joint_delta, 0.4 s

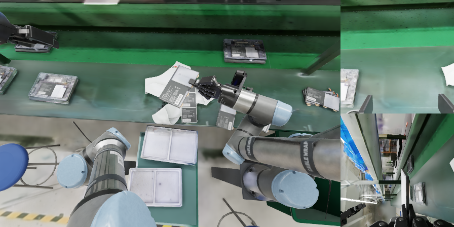R joints -35 -102 -149 65 100 89, 349 -33 286, 42 90 -12, -5 -11 -99, 5. L joints -45 -53 -110 -87 70 43, 370 441 431, 48 0 -88, -2 -100 -1, 87. Camera 51 15 753, 33 6 -94, 7 -100 -4

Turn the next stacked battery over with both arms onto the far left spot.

R524511498496507501495 L500500500500500500501
